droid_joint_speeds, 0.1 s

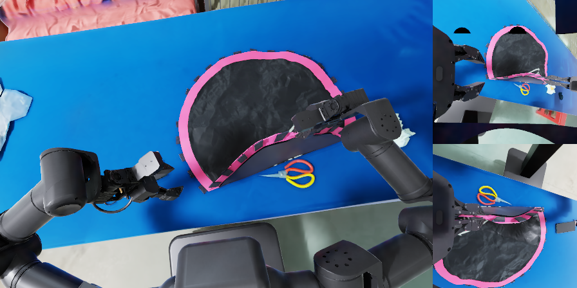R joints -33 -71 26 -114 2 22 95, 430 -322 198, 3 21 -98, 97 22 7, 9. L joints -72 63 -43 -134 112 87 11, 314 111 258, 18 -45 -88, -94 -35 -1, 59. Camera 151 -26 1076, 30 -1 -95, -13 -99 -3

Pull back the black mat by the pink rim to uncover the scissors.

[-0.69, 0.44, 0.78, 0.81, 0.15, -0.36, -0.22, 1.00, 0.00, 0.00, 0.00, 0.00, 0.00, 0.00, 0.00, 0.44]
